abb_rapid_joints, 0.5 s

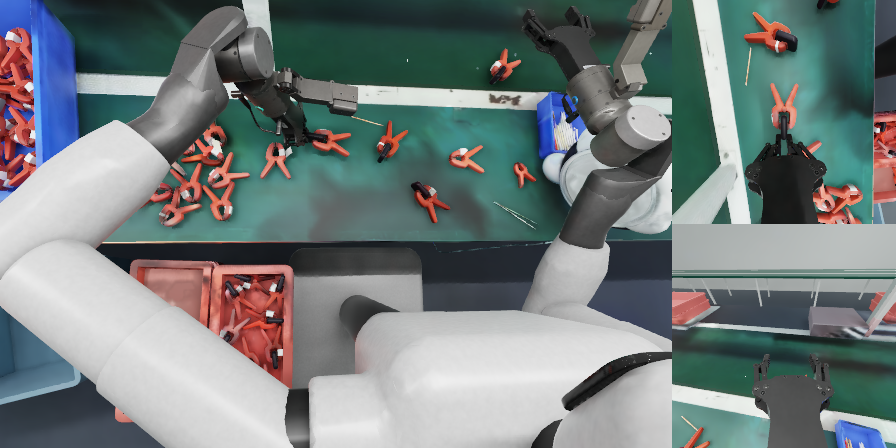R joints 12 9 3 -116 7 52 9, 570 -232 226, 95 14 -27, 14 -99 0, 72. L joints -74 55 88 -91 -20 25 -68, 417 187 46, -4 -34 -94, -100 9 1, 10. Camera 150 195 718, 13 -10 -99, -2 -99 10
T_ROB_R: MoveAbsJ [11.5,8.5,2.6,-115.5,6.8,51.8,9.5], vmax, fine, tool0;
T_ROB_R: g_MoveTo 72.4;
T_ROB_L: MoveAbsJ [-74.0,54.9,87.8,-90.9,-19.7,25.2,-67.7], vmax, fine, tool0;
T_ROB_L: g_MoveTo 10.4;

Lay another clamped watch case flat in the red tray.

T_ROB_L: MoveAbsJ [-75.2,70.4,85.5,-105.4,-23.1,25.2,-68.4], vmax, fine, tool0;
T_ROB_L: g_MoveTo 0.0;
